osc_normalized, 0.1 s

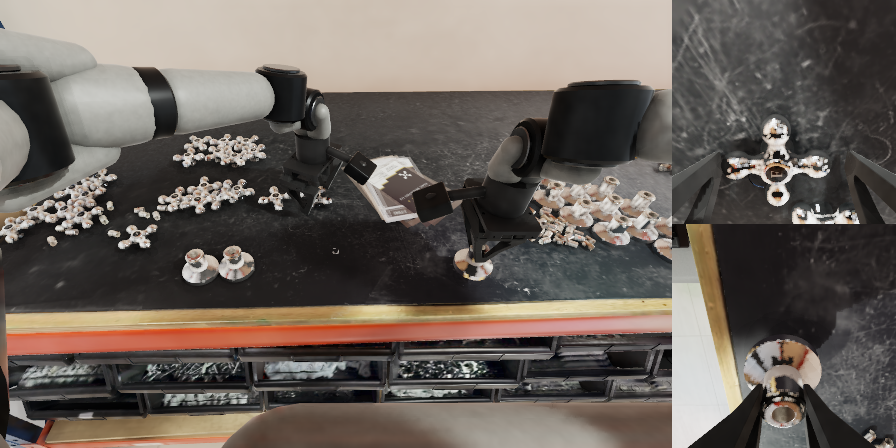R 380 -152 69, -1 0 -100, 100 -1 -1, 25. L 549 95 26, -1 0 -100, -90 43 1, 78. Base. Camera 68 58 439, 70 0 -71, 0 -100 0

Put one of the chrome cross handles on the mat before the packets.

[0.015, 0.011, -0.010, 0.006, -0.010, 0.015, 1.00, 0.000, -0.003, -0.006, 0.000, 0.000, 0.000, -0.73, 0.000, 0.000, 0.000]
